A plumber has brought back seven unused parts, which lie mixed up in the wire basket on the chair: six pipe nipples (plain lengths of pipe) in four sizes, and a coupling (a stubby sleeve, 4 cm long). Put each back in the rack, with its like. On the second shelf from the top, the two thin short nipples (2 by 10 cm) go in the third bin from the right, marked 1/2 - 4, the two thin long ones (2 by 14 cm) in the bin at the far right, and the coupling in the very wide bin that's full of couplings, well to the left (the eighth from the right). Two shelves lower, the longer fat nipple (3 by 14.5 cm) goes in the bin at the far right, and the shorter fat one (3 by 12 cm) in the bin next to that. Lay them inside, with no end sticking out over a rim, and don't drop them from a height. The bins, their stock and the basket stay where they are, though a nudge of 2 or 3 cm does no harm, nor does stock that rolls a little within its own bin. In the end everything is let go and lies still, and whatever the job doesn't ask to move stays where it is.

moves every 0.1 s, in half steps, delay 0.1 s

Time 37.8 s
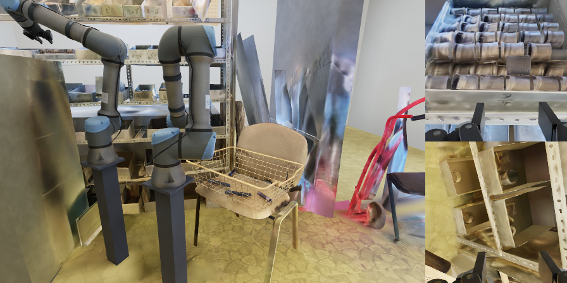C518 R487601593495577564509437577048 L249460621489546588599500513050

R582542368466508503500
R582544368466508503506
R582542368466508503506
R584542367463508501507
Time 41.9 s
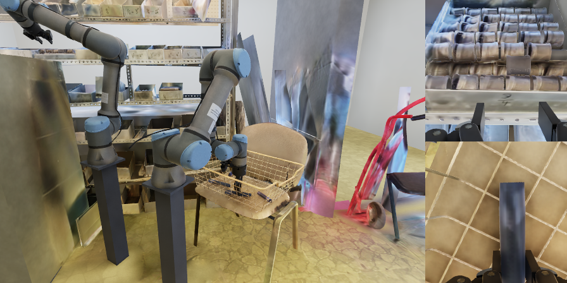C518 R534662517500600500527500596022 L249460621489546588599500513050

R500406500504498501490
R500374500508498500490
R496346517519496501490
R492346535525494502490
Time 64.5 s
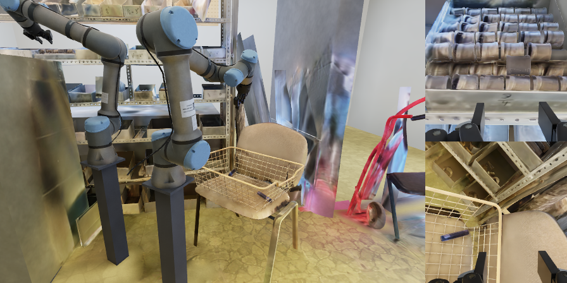C518 R539552566495581559558455568047 L249460621489546588599500513050

R548626405467522508505
R548626403467522506505
R548624403467522506507
R549624403467522506500
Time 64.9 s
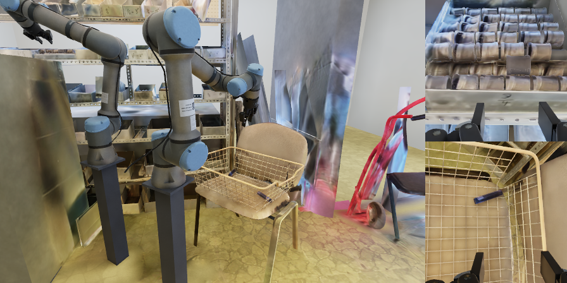C518 R549578546497592539570474567052 L249460621489546588599500513050

R548624405468524506500
R548624405468524504500
R546624406468524502500
R546626406467522500500
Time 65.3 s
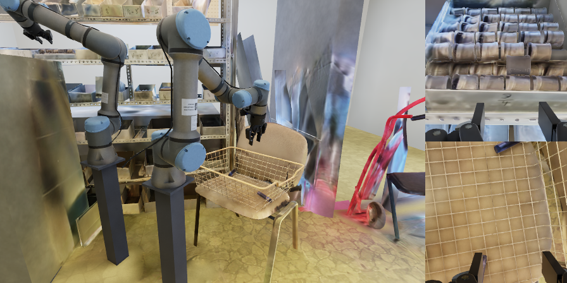C518 R557597531499598522579487560054 L249460621489546588599500513050

R543630411471522499506
R542632415473520499506
R534634429477518500507
R528634439481514499500
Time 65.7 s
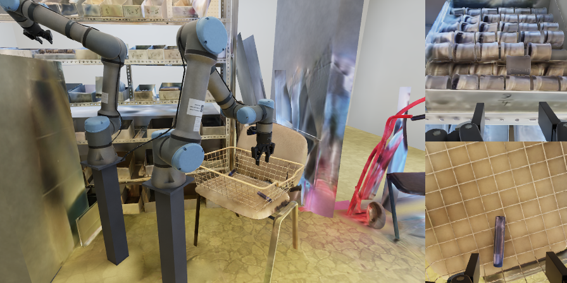C518 R565621516501600503586497551060 L249460621489546588599500513050

R515606463490508501500
R508578482
R501536496
R500516498
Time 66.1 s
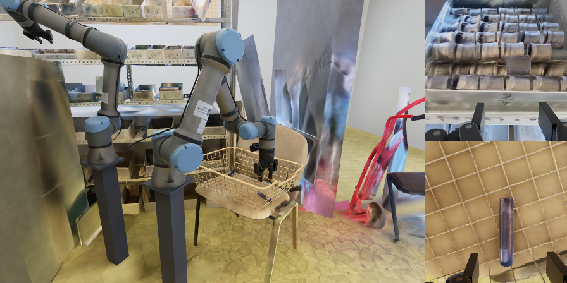C518 R567640510501600497588501547061 L249460621489546588599500513050

hold
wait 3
R502518500500502498495
R502534500500502498495
R501568498498502499487
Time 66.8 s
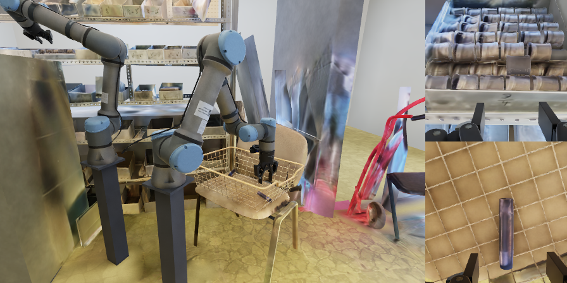C518 R568641509502600497589500546059 L249460621489546588599500513050

R500588498498502500491
R499586496498502500490
R500568498
R500548498
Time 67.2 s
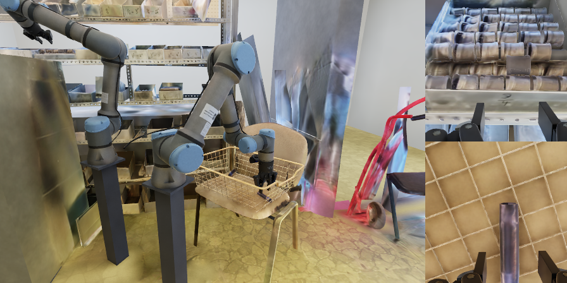C518 R568655509502600496589500545047 L249460621489546588599500513050

R501544498
R501526498500500500460
R502512500500500500460
R500502500500500500460
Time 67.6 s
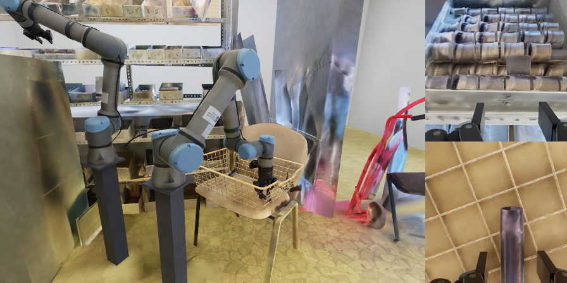C518 R568662509502600496589500545030 L249460621489546588599500513050

R500502500500500500470
R500502500500500500479
R498502500500500500479
R498480500500500500479
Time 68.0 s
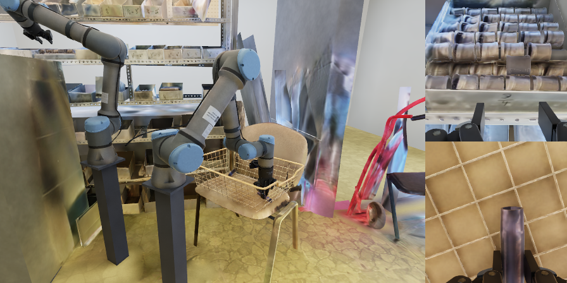C518 R568662509502600496589500545021 L249460621489546588599500513050

R498458500
R499408502502498501490
R499376504504496501490
R486350518513488501490
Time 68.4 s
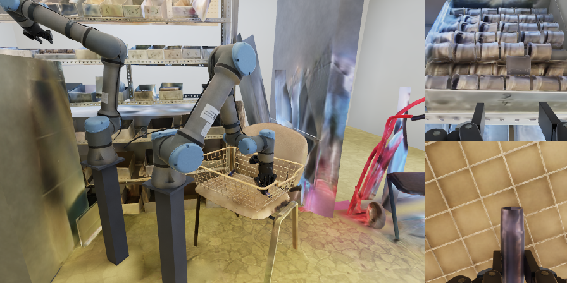C518 R567652509501600497589500546021 L249460621489546588599500513050

R472352528519482501490
R447360551525480500490
R433370562525480500490
R420380576525480500490
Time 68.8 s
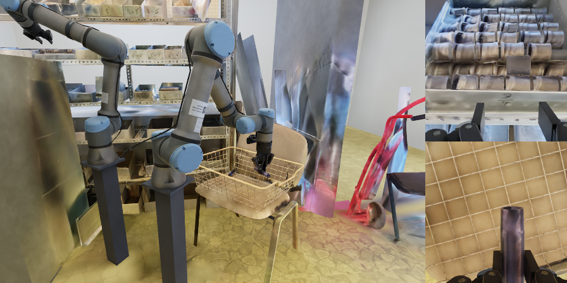C518 R561625515501600509584495554021 L249460621489546588599500513050

R418380577525478500490
R415384579526480497490
R415384579526480497490
R413386580524482496490
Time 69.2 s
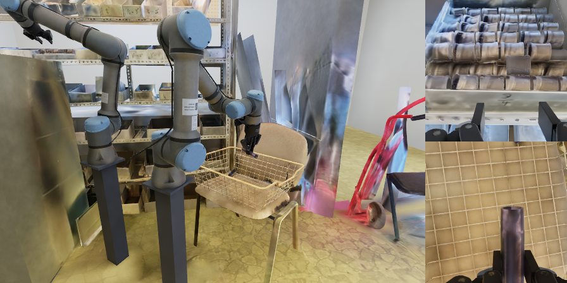C518 R546604529499597525576484563021 L249460621489546588599500513050

R415386579524480496490
R413386580524482496490
R415388579526482496490
R413386580525482494490
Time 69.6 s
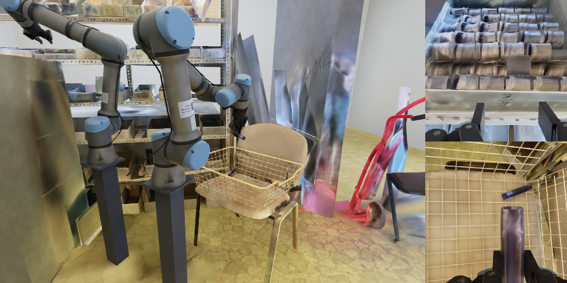C518 R531583544498592539568473568021 L249460621489546588599500513050

R413386580525482492490
R413384580525482492490
R415384579525482492490
R415384579527482491490
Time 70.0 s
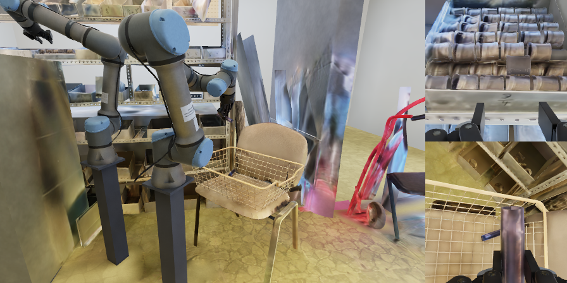C518 R515562558497585553559459570021 L249460621489546588599500513050

R415384579527484491490
R413384580526486489490
R415384579526486489490
R413384580526486489490
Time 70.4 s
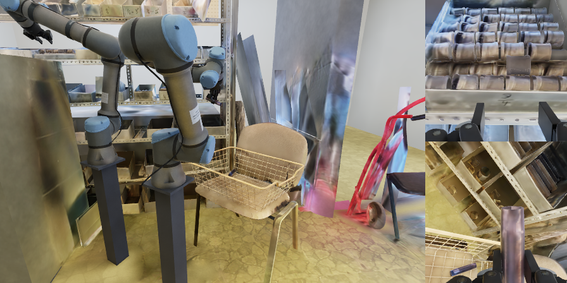C518 R500541573496575566549444567021 L249460621489546588599500513050

R415384579526486489490
R415382579526486487490
R415382579526486487490
R415382578526488487490
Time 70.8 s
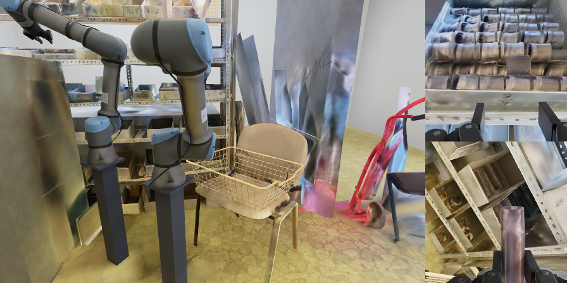C518 R482518589494562578537429560021 L249460621489546588599500513050

R413384580526488487490
R415386578525488485490
R415386579525488485490
R415384578527490485490
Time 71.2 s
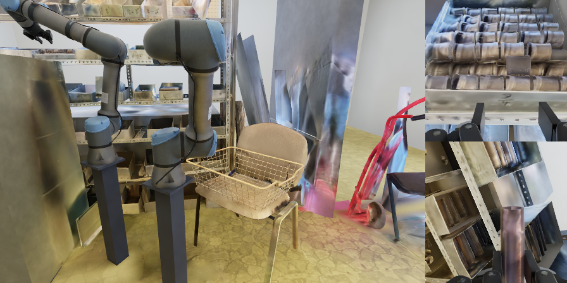C518 R467497604493550586526417550021 L249460621489546588599500513050

R413384578527492485490
R413384578527492483490
R413384580525492483490
R416388583527492483490
